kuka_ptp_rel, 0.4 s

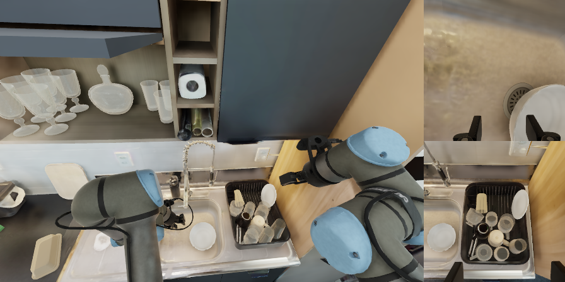R joints -73 -55 -112 -79 82 14, 374 -325 719, 44 -3 -90, 1 -100 4, 88. L joints -79 -142 -118 -11 67 3, 539 120 116, 9 -40 -91, 12 -90 41, 49. Camera 43 12 1183, 77 -10 -63, -9 -99 4

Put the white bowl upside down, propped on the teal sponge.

L: PTP_REL {A1 -2.59, A2 -0.97, A3 -1.74, A4 0.18, A5 0.24, A6 2.98}
L: GRIP(48.3)
